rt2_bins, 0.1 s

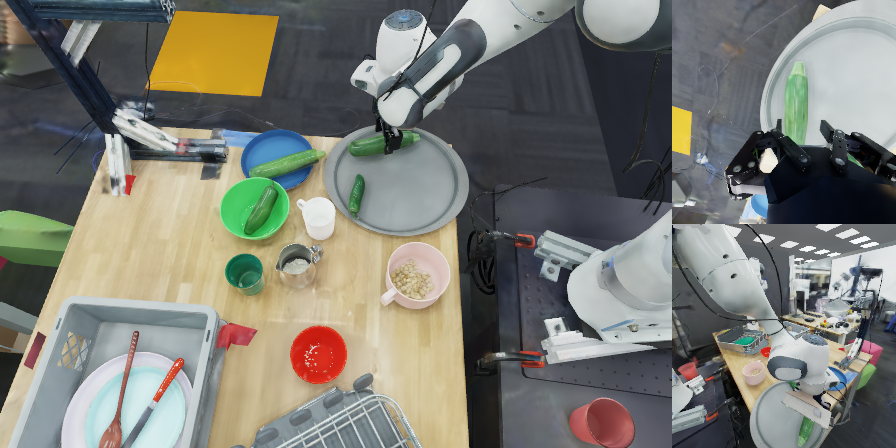R 455 -356 47, 0 1 -100, -38 92 1, 70. Camera 480 323 909, 6 -45 -89, -99 -14 0

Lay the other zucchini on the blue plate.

0 128 128 125 128 128 128 53
